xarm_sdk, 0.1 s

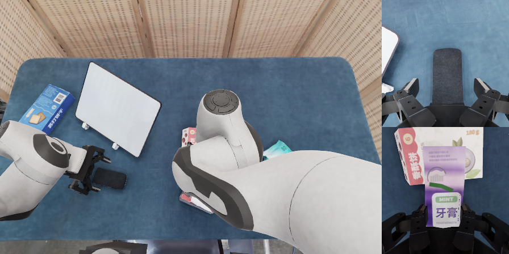R 354 -38 106, -8 0 -100, -8 -100 0, 44. L 289 300 49, -6 -42 -91, -99 15 0, 85. Camera 152 1 841, 39 3 -92, 8 -100 0
right.set_servo_cartesian([354.1, -38.2, 106.1, 179.8, 4.8, -4.4])
right.set_gripper_position(439)
left.set_servo_cartesian([288.5, 299.9, 49.0, -179.8, -24.9, -98.9])
left.set_gripper_position(849)

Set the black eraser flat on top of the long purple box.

right.set_servo_cartesian([354.3, -38.2, 105.9, 179.9, 4.8, -4.4])
right.set_gripper_position(38)
left.set_servo_cartesian([286.7, 298.8, 48.9, -180.0, -25.1, -98.7])
